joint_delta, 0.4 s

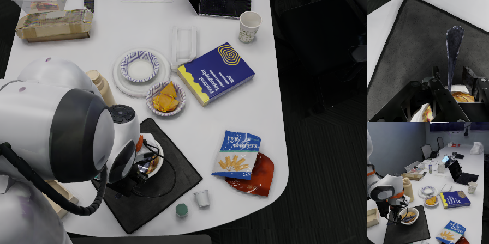R joints -9 17 1 -160 12 165 8, 297 -42 92, -20 9 -97, 47 88 -2, 36. Camera 12 -212 1087, 45 -1 -90, -2 -100 0

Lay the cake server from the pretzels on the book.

R486507515500525518468464
